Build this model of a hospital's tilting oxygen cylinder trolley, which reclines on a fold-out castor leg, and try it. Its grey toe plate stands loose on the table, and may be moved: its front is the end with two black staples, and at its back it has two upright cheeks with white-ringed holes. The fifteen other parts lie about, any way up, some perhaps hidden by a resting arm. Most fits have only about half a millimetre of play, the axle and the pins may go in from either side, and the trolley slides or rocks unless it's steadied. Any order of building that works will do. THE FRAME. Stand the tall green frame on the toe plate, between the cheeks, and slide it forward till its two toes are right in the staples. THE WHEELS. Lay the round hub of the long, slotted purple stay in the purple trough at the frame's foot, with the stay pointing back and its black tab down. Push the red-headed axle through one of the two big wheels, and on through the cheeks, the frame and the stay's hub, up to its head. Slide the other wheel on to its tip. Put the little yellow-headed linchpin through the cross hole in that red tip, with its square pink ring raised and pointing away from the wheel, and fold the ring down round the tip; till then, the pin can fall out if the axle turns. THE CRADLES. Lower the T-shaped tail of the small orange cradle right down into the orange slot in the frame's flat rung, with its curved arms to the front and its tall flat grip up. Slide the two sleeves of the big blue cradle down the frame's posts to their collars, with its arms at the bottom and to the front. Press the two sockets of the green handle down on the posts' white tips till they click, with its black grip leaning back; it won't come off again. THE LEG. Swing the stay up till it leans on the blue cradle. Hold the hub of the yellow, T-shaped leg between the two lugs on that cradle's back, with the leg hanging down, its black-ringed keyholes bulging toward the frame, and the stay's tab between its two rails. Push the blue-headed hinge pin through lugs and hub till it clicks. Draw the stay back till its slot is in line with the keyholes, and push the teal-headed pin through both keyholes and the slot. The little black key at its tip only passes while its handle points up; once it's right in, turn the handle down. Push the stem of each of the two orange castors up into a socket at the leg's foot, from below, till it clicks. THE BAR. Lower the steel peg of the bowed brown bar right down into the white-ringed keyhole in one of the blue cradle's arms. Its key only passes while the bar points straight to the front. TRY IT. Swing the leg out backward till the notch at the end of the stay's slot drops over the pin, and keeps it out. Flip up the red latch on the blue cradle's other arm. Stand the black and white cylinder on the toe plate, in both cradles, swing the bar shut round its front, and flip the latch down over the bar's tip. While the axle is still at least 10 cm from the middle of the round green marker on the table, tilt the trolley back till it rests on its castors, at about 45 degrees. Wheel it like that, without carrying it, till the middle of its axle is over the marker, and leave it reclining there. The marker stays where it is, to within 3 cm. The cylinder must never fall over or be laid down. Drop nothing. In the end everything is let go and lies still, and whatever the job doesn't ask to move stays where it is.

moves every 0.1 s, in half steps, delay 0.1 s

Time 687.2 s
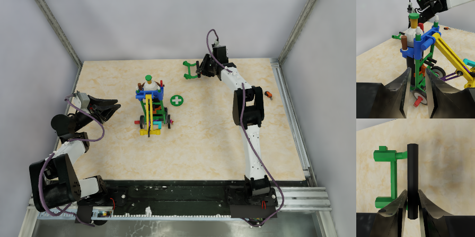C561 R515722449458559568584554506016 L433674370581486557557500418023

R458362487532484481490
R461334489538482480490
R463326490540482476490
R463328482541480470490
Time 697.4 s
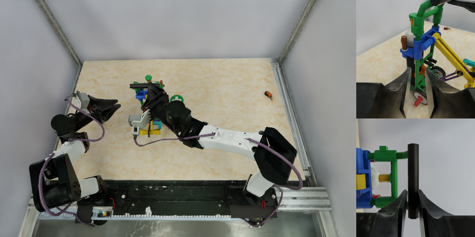C561 R464656374428498570502400499016 L433674370581486557557500418023

R497540504494498489490
R497540504494498489490
R497540504494498489490
R495540503494498489490
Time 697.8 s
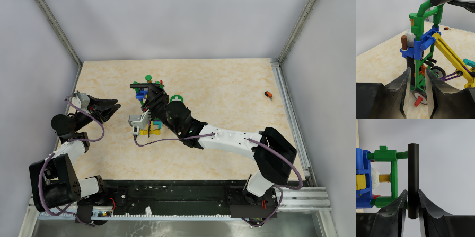C561 R464656374428498570502400499016 L433674370581486557557500418023

R497538504494500489490
R498534502494500489490
R500524502495500491490
R500518500495500495490
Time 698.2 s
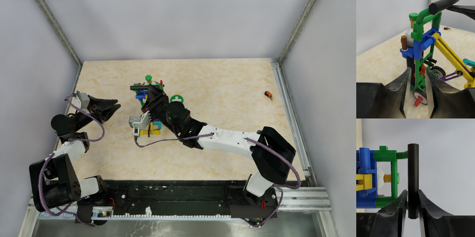C561 R463659374428500569500400500015 L433674370581486557557500418023

R500518500495500495490
R500518500495500495490
R500516500495500495490
R500516500495500495490
R500516500495500495490
R500516500495500495490
R500516500495500495490
R500514500495500495490
R500512500
R500512500
R500514500
R500514500
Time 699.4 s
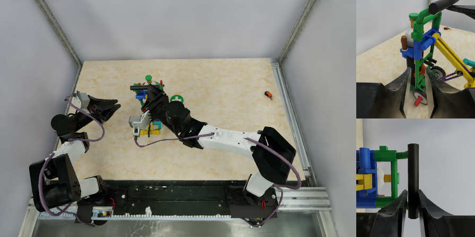C561 R463659374428501569500400501015 L433674370581486557557500418023

R500514500
R500512500
R500512500
R500512500
R500512500
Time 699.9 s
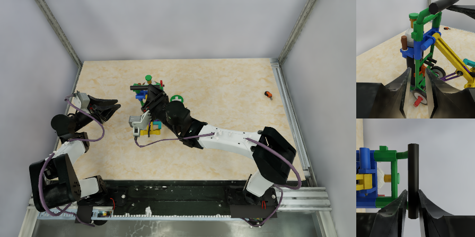C561 R463659374428501569500400501015 L433674370581486557557500418023

R500508500500500498490
R498502500
R498502500500500500514
R498502500500500500508
R498500500500500500507
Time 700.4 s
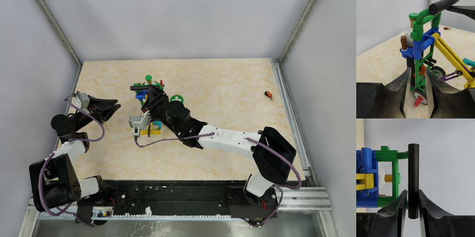C561 R463661374428504569497400502027 L433674370581486557557500418023

R498488500
R498490500
R498490502
R498490502503500505500
R505490483 L486510510495496503508
R510490465 L470522519490492509508
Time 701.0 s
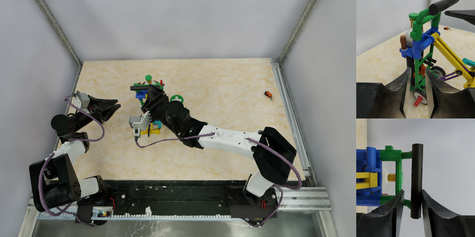C561 R464660374428504569497400503025 L433674370581486557557500418023

R518490452 L453534527486486512506
R521490445503502505500 L446538532483486515500
R520486463503504507500 L442538531483486517500
R521484485505508507500 L442540531481486519500
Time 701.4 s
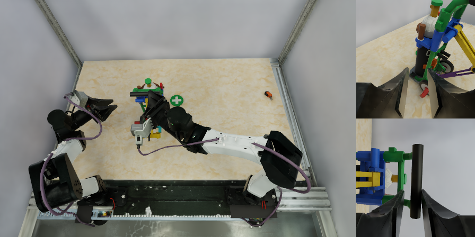C561 R464661366424505565496400503025 L425680375576495565565496424030

R518484503505510509500 L441546527479486519500
R515484505505510509500 L441550525477486518500
R515484505505510509500 L435560524475486518500
R513484504505510509500 L431568527471484517500
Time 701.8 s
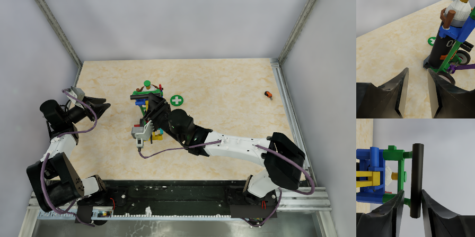C561 R465661365425505565496400503025 L415685379570507571571495430030

R513484506505510507500 L446556519475488514500
R513484506505510507500 L446554517477486516500
R513484506505510507500 L444550519477486518500
R513486506505508507500 L437548524479486519500
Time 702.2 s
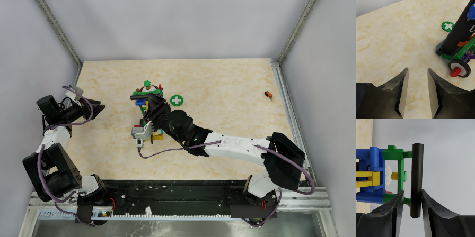C561 R465661365425505566496400503025 L406694383563521574577491437030

R513486506503508507500 L431552527476484520500
R511488506503506505500 L429556525474484520500
R509486506503506505500 L431552523476484520500
R509486506503506505500 L427548526476484522500
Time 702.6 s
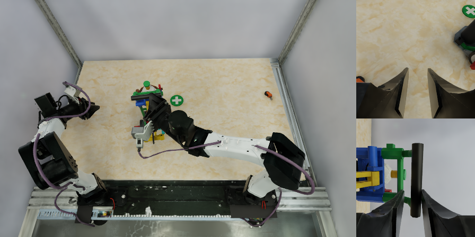C561 R465661365426504567497400503025 L396703387554536576583491445030

R509488506503504505500 L427550526476484522500
R506488503 L426546528476484520500
R504490503 L424548528476484520500
R502490500 L424550528476482520500
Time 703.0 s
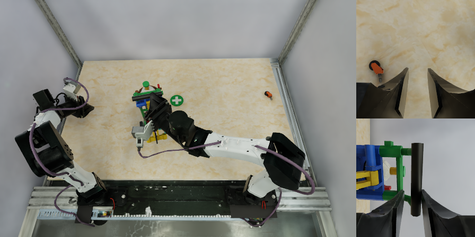C561 R466661366427503568498400502025 L385712392543550575588492454030

R500490500 L427546526476484520500
R500490500 L433540525479484519500
R500490500 L442534521483488517500
R500490500 L452526518487490514500
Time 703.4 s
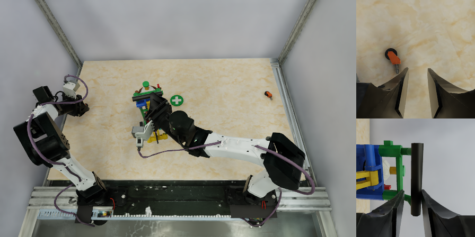C561 R466661366427503568498400502025 L377719395534561572592494462030

R498490498 L461520516490492512500
R498490498 L471510513492494509500
R498492498 L475506514495496507500
R498492500 L482502513497498506500
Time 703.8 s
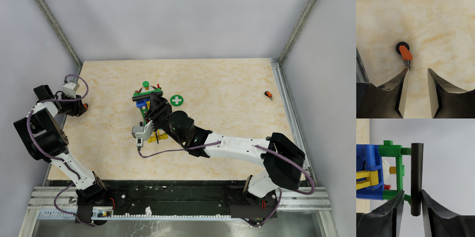C561 R466661366427503569498400502025 L371724396527567569594497467030

R498492500 L483504515497498506500
R498492500 L486506514
R498492498 L485504516497500506500
R498492498 L485504516497500506500
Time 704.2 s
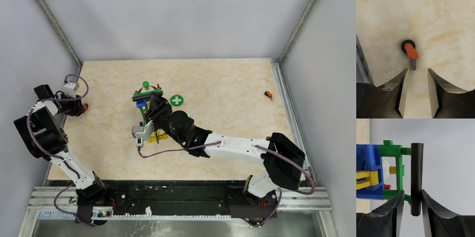C561 R466661366427503569498400502025 L369726397524570567595498469030

R498492498 L487498516
R500492500 L494494513
R498492500 L498492512
R498492500 L500490512
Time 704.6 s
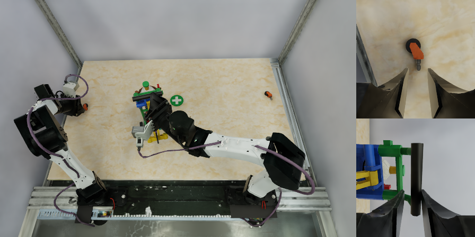C561 R466661366427503569498400502025 L367727397521572566595499470030

R498492498 L500490512
R498492500 L502490512
R498492500 L502490511
R498494500 L505494507
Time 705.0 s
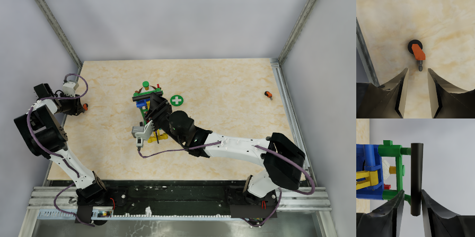C561 R466661366427503569498400502025 L366726398521571567595500470030

R498492498 L506498503
R498492498 L506500501
R498492498 L504500501
R500494500 L504500501
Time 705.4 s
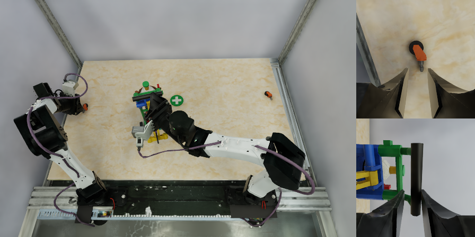C561 R466661366427503569498400502025 L367726398522571567595500469030

R500494500
R500494500
R500494500
R500494500
R500494500
R500494500 L506512501500496500500
R500494500 L508520499500492500500
R500494500 L508526499500490502500
R500494500 L507534497498490500500
R500494500 L501532496498490502500
R500494500 L494530497498490502500
